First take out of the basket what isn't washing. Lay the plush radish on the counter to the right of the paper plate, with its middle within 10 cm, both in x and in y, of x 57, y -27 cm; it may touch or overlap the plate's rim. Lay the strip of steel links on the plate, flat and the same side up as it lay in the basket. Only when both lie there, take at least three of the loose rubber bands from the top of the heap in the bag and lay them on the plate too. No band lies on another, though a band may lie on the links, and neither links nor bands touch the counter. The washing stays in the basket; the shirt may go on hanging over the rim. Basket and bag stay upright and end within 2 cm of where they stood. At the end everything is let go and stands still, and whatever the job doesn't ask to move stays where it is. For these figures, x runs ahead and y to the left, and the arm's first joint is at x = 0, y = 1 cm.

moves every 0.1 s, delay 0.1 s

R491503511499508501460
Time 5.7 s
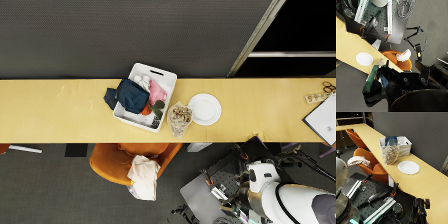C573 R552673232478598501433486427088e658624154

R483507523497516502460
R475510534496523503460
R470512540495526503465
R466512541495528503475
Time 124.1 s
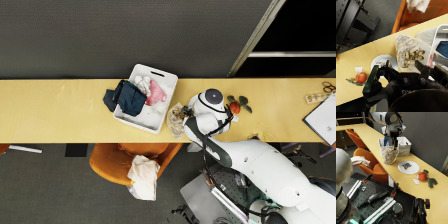C573 R535745317488599504406488533088e588624220

R499498501
R499498502
R499498502
R499499502
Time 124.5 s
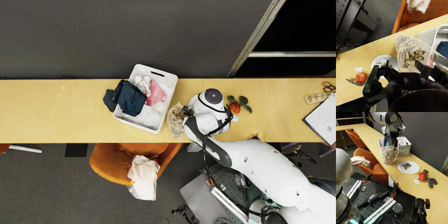C573 R534744317488599503406488533088e588624220

hold
hold
hold
hold
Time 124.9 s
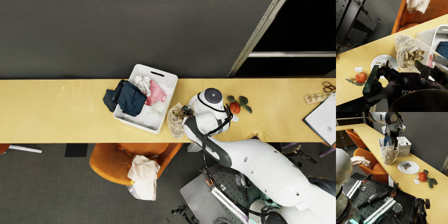C573 R534744317488599503406488533088e588624220

hold
hold
R497500499499502496500
R494500499497503491500
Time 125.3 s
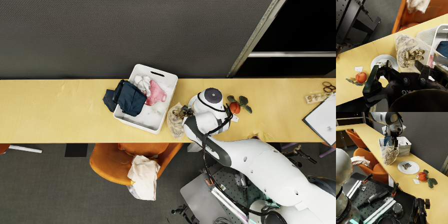C573 R534744317489599503406489533088e587624221

R493500500497503490500
R490501501497503488500
R489502502497503487500
R489503502497503487500
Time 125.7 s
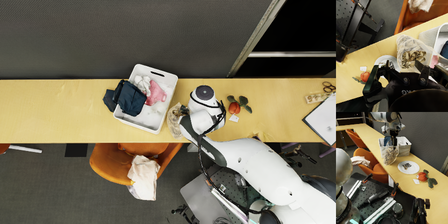C573 R533744316498600499407499537088e584627222

R491502503498502491500
R493502504500501494500
R496501503501500497500
R498500502
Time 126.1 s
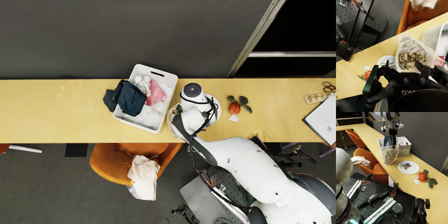C573 R531745317507600496408508539088e580631223

hold
R499499499
R498499498
R499500498
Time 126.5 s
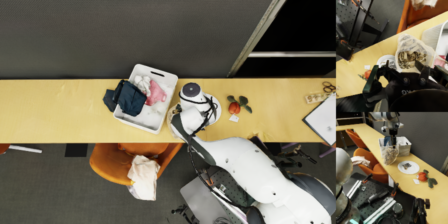C573 R531744318508600496408509539088e579631223

hold
hold
hold
hold
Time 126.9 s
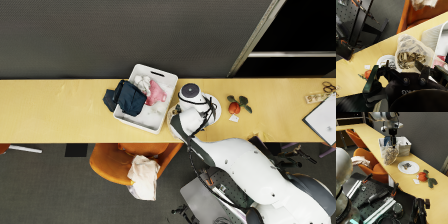C573 R531744317508600497408509538088e579631223

hold
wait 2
R502508497497501499500
R504516496495503498500
R505524495493504497500
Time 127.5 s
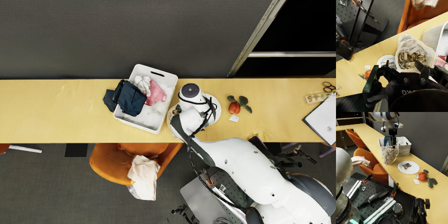C573 R531745317509600496408509538088e578632223

R504528497492505497500
R500525498494504498500
R496520499495502499500
R497511498496501498500
